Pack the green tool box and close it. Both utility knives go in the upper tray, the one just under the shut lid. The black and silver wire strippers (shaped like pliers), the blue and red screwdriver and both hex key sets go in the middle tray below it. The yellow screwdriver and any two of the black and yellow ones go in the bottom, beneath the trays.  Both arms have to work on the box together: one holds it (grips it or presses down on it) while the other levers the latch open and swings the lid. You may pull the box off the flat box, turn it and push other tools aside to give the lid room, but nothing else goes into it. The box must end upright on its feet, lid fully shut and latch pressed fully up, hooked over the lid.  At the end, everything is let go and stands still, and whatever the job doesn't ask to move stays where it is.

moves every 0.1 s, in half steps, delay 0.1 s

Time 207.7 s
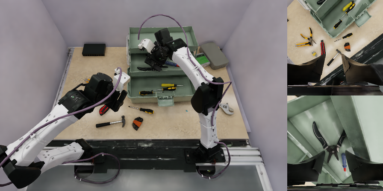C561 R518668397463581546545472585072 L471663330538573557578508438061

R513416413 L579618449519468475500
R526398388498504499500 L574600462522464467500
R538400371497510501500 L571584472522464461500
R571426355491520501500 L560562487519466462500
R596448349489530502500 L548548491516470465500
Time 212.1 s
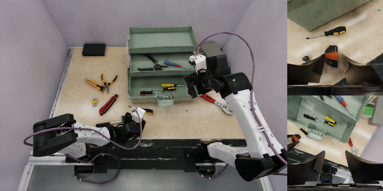C561 R561651344483580558591490541072 L490707322539556573588498453061

L497504503
L497504501499500502460
L496504501499500502460
L498504499499500502460
L496504499499500502460
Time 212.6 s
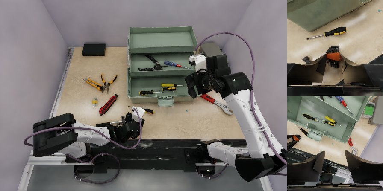C561 R561651344483580558591490541072 L490707323540556573588498453048

L496504499499500502460
L496504499499500502460
L496504499
L496504499
L496504499
L496504499
L496504499
L496504499
L498504499
L498504499
L498504499
L492470491
L489438483
L487400487499498502490
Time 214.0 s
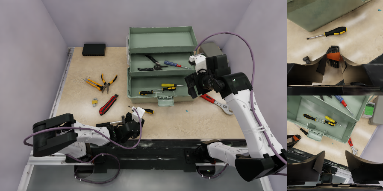C561 R561651344483580558591490541072 L489707322539557573588500453048

L497364501502494494490
L520340545506486489490
L524338578505478491490
L523344605504472493490
L520348613506472496490
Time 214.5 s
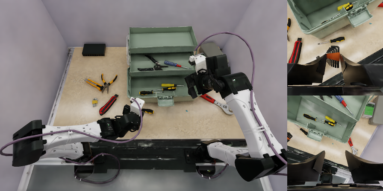C561 R561651344483580558591490541072 L489686327534557575591500458048

L524356614505476498490
L525358617505476498490
L527370630508474496490
L528380639508472494490
L530408648510470495490
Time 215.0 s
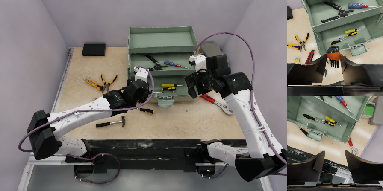C561 R561651344483580558591490541072 L493664352519557580597500477048

L529426654510466495490
L527444649513466494490
L524452639515466493490
L514450613516470491490
L511444591517472489490
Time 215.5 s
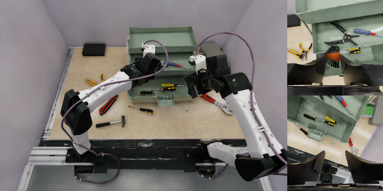C561 R561651344483580558591490541072 L499662380503558581600504494048

L504436556517480489490
L502434532517484489490
L497436514517488489490
L500438513517490489490
L502438513517490487490
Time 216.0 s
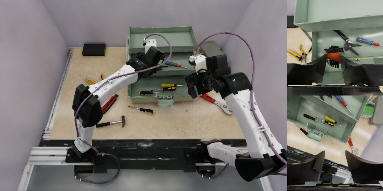C561 R561651344483580558591490541072 L500662387497558581600505501048

L502438513517492487490
L504442512515492488490
L503452510512496489490
L502464505509498492490
L502480501506500496490
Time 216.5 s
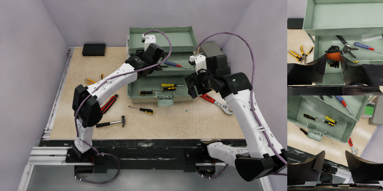C561 R561651344483580558591490541072 L500657389496554584600501505048

L501486498
L501488496
L501490496
L499492496
hold
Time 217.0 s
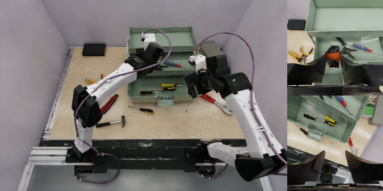C561 R561651344483580558591490541072 L500654390496552586600499505048

L499508497
L499514497
L501516498
L500512500
L500508500
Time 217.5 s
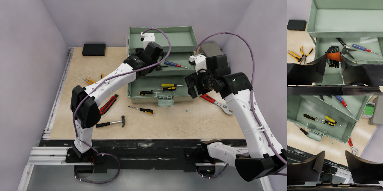C561 R561651344483580558591490541072 L500654389497551586600498505048

L500508500
L503508499
L503508499
L502506501
L500506500
L502518511
L503530522
L505544534
L508556543
L509568554
L508572556
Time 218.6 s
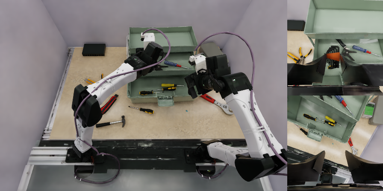C561 R561651344483580558591490541072 L500657393496551586600497506048

L512566557
L514554558
L515540554
L516528552
L515514548506502496490
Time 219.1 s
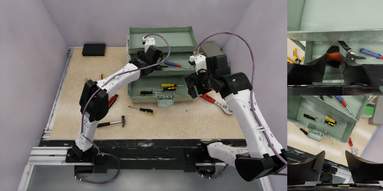C561 R561651344483580558591490541072 L501671400494554584600501506048

L515506543506502496490
L512506534
L509506524
L507506517
L505506516
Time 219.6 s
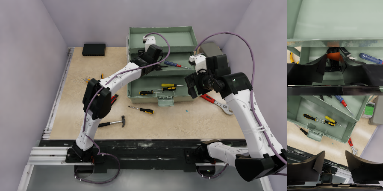C561 R561651344483580558591490541072 L502671404495552585600499506048

L505506516
L504506514
L502504507
hold
hold
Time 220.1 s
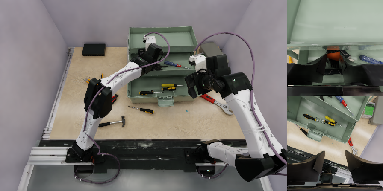C561 R561651344483580558591490541072 L502672406496552585600499505048

hold
L502502501500500500514
L503502499500500500511
L503502499500500500510
L501500498
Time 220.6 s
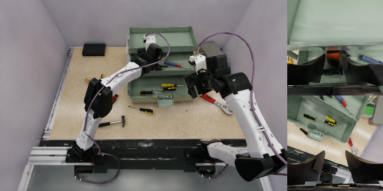C561 R561651344483580558591490541072 L503672406496552585600499505059

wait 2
L498484480
L495466465
L490444442
L481422419
L478398399
L472386391
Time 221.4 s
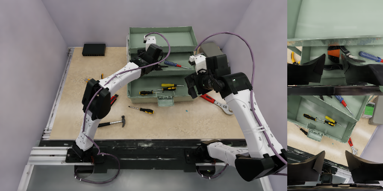C561 R561651344483580558591490541072 L502666400497552585600500503059

L441420382498494499500
L408466373495492502500
L374516374489492507500
L363536381488492504500
L363542400489494501500
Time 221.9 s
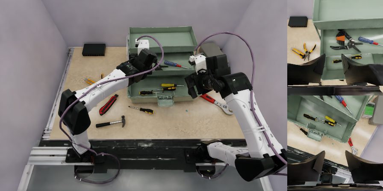C561 R561651344483580558591490541072 L491659380497555584600502502059

L365544413491494497500
L362552429489496496500
L362560433488498498500
L365566439488502498500
L365572443491506497500
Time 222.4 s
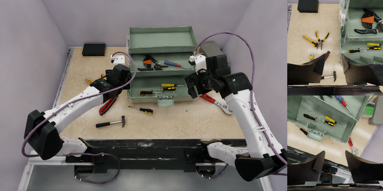C561 R561651344483580558591490541072 L462669364493561579600503507059

L365574449491508497500
L370574455493512496500
L384570462493514496500
L398568465495518496500
L427556473494520498500
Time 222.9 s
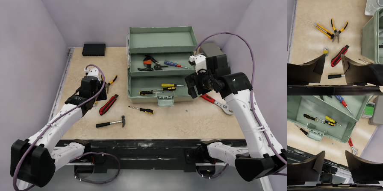C561 R561651344483580558591490541072 L432683355490567574599501512059

L448546478496520499500
L482526485499520497500
L501516490501516498500
L510510491501512498500
L510510491501508498500
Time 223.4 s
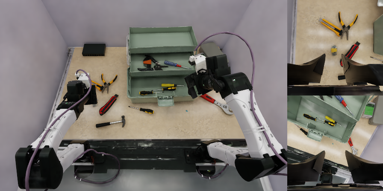C561 R561651344483580558591490541072 L422688353495568573600501506059

L508512488501506498500
L506512487
L504512489
L502506494
hold
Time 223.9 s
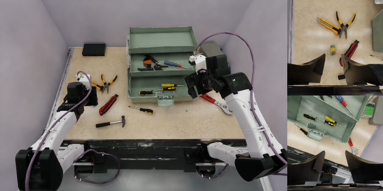C561 R561651344483580558591490541072 L423689351497568573600500503059

hold
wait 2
L498526506500494500500
L499550515500490500500
L497570520498484499500
L497574527498480499500
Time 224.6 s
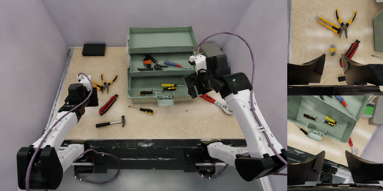C561 R561651344483580558591490541072 L423694351497569573600500504059

L498550529504482499500
L500528532511484499500
L498516529511488498500
L500516525509490499500
L502520520507494498500
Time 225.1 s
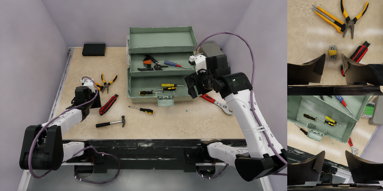C561 R561651344483580558591490541072 L422705355492569572599501510059

L501524515504494499500
L501516511503494499500
L501508509503494499500
L502500507503494499500
L501502504
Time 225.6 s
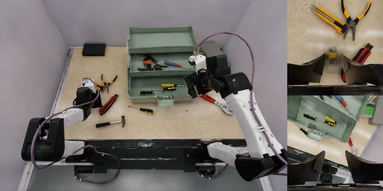C561 R561651344483580558591490541072 L422708356492568573599500511059

L502504501
L502506501
L503506499498496499460
L502504501498498499460
L500500500500498500460
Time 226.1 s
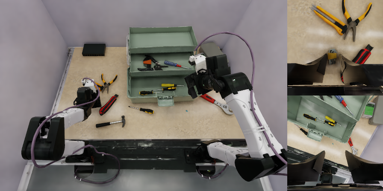C561 R561651344483580558591490541072 L422708356491568573599500513038

L501502498498500499471
L501502498498500499471
L501500498498502499471
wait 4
L501468492
L503436484
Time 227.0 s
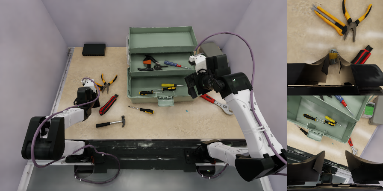C561 R561651344483580557591490541072 L422708356490568573599500514030

L525398496499500502490
L547366518
L573358540505498504490
L581368543499492504490
L580378544496486507490
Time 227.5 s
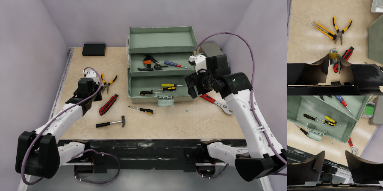C561 R561651344483580557591490541072 L432687360494566575600500509030

L577382546495484509490
L578390550495482509490
L580392551497482509490
L589410560501482511490
L598426565504484512490
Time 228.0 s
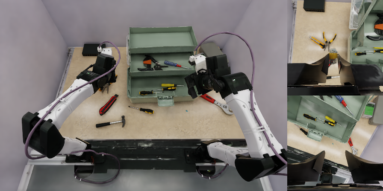C561 R561651344483580557591490541072 L453663373491567574599502510030

L609458571506484513490
L613478577511484512490
L607492577513484511490
L597498574516486510490
L572494561516486508490
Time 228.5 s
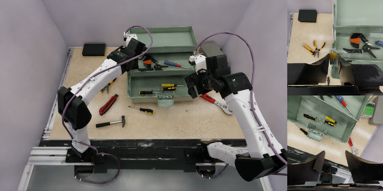C561 R561651344483580557591490541072 L480658388486564576599508512030

L555486551514488507490
L524480529513488505490
L503476516511490504490
L489480502508490503490
L489480502508492503490
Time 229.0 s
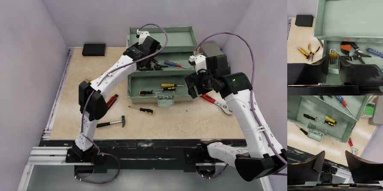C561 R561651344483580557591490541072 L490660395482561578598510514030

L492478504508492501490
L494478506508494501490
L496478505509494499490
L499484504506496500490
L499490502
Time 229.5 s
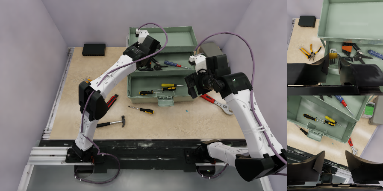C561 R561651344483580557591490541072 L488658396479559578598511517030

L502492501
hold
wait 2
L502518507
L502536513
L505554523
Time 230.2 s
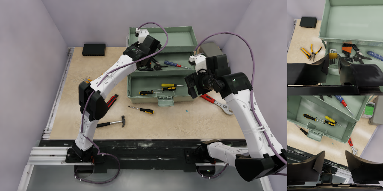C561 R561651344483580557591490541072 L489657396479557579598511519030

L503572528
L504572531
L504572531
L500566530
L497560528
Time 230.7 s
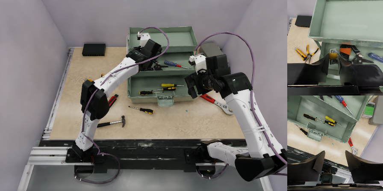C561 R561651344483580557591490541072 L491664399479557580598510519030

L493546521
L493538514
L492532510495504502490
L493530508494504504490
L491532508494504504490
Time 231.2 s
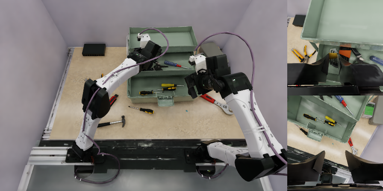C561 R561651344483580557591490541072 L491667401479556580598508520030

L490532505492504504490
L492530504492504504490
L495520502495502502490
L502510501
L504504499
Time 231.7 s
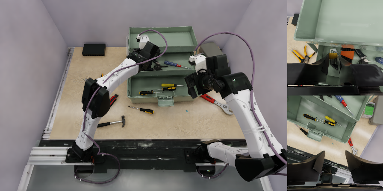C561 R561651344483580557591490541072 L490671402479558579598511518030

L504500499
hold
hold
hold
L503496499
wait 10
R489496519500514513474 L498496499500500500514
R479492542499530523474 L498498499500500500513
R464488572498552537481 L496474486500500500512
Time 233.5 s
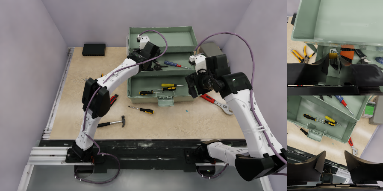C561 R561652344483581557592491539057 L490671402479558579598511518035

R452474596500568549500 L495450473
R446464608503580554500 L492416457
R444458612504586556500 L489384441
R443458611505588559500 L507380413508494477460
R443460609505588559500 L518388392514488458460
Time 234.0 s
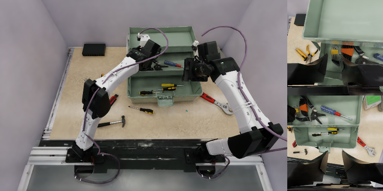C561 R553652360486581557599517500048 L490665399479559578598512517035

R444462608504588561500 L539424369519478433472
R443460609506588563500 L555464360519472415500
R443460609508588564500 L570502365519468401500
R443460609507586566500 L582520374521464391500
R445458610507586566500 L583534383516462385500
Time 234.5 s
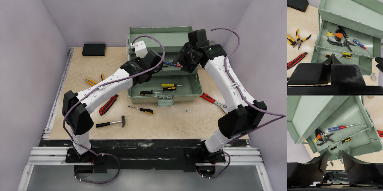C561 R542650379489578561575547454048 L499657372493558581593475526000

R447458611509586566500 L585536388512460379500
R450460601508582562500 L581538399509462381500
R455462594508578558500 L575540405506464384500
R463462576506566549500 L561530426505468400500
R474466563507556541500 L547516444504472415500
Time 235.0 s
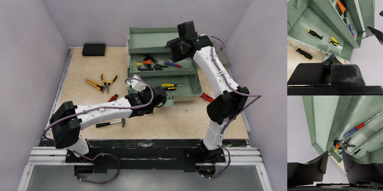C561 R532646399492575566527566429048 L514673348512555583559429538000

R489478532504538525500 L527490476504478438500
R497484514502524513500 L510482495506484458500
R501486504502514505500 L497484503504488476500
R499486502502508501500 L489494501505492487500
R500488500503506499500 L486500497502496494500
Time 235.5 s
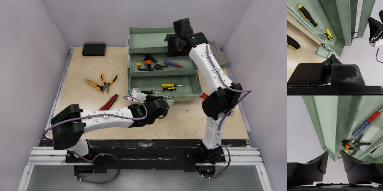C561 R530644405494573568504569427048 L520673343520548585531414541000

R500490500 L486504497
R498494499 L489500496
R499496497 L494492498
R500496500 L496490499
hold
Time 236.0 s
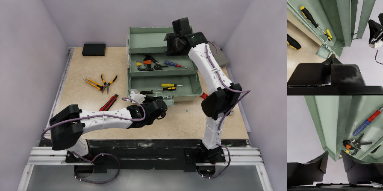C561 R529643405496572569503569428048 L519673343520547586529413541000

L498504499
L501508498
L501506498
L501506498
L501506498
L501506498
L501504498
L500504500
L500504500
L500504500
L500504500
L500504500
L500504500
L500504500
L501504498
R501522511 L509522510499498497500
R499542521 L519540519499496496500
R500556525 L522558522499496496500
R496566524 L520564522500496494500
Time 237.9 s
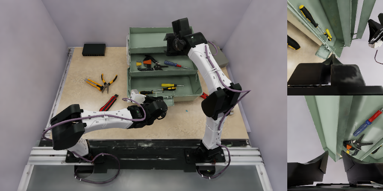C561 R529646406496572569503569428048 L521677344519547586529414541000

R495558521 L513554517501498492500
R495546520 L509542518501498490500
R497528516 L504534518501498490500
R498518512 L503532516501498490500
R499510508504498501460 L501532515501498492500
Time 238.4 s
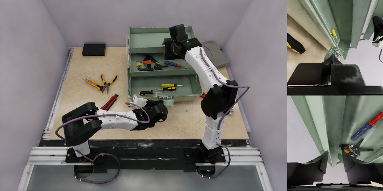C561 R528653408497573569503569427048 L521687345519547586528413541000

R501510504502498501460 L500534513500500494500
R503512480500498500465 L496532511
R506514451498500499482 L491532508
R506510428496500499481 L490532505496500507500
R510506408491502497481 L490532505495500509500
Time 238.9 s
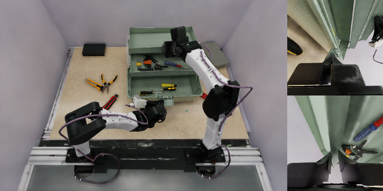C561 R528653408495568573502573432021 L523688346522544587521411539000

R510498398489502496490 L488534504495500509500
R505494387487500495490 L485534506494500511500
R499494373485498495490 L482536509494500513500
R496496365482496496490 L482534511495498513500
R496508363481496493490 L481534512495498513500
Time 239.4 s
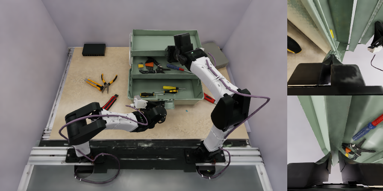C561 R531651398496565576499576435021 L524688345524543587520410539000

R497520368480496495490 L481534512495498513500
R498534370485496495490 L481534512495498513500
R499544373489496496490 L481534512495498513500
R499552386498496495490 L481534512495498513500
R500558401504498495490 L481534512495498513500
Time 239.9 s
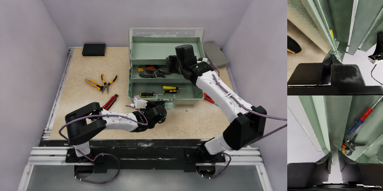C561 R531649381494563578499578437022 L524688345524543587520410539000

R501556430500500494490 L481534512495498513500
R500548458494502492490 L481534512495498513500
R501542479490502492490 L482534511495498513500
R501540485488502492490 L481534512495498513500
R501540485488502492490 L481534512495498513500
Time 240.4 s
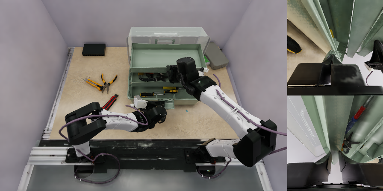C561 R531651372493558581499581441022 L524688345524543587520410539000

R501540485488502492490 L481534512495498513500
R501540485488502492490 L481534512495498513500
R501540485488502492490 L481534512495498513500
R501546477496502492490 L481534512495498513500
R501552466503502492490 L481534512495498513500
R501558460504502493490 L482534511495498513500
R502562456499504491490 L481534512495498513500
R503558467493504489490 L481534512495498513500
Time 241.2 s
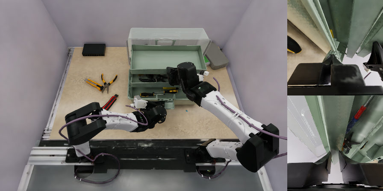C561 R531653369492552585499585448024 L524688345524543587520410539000

R503554478491504490490 L481534512495498513500
R503550484489504490490 L481534512495498513500
R503550486489504490490 L481534512495498513500
R503550486489504490490 L481534512495498513500
R503550486487504489490 L481534512495498513500
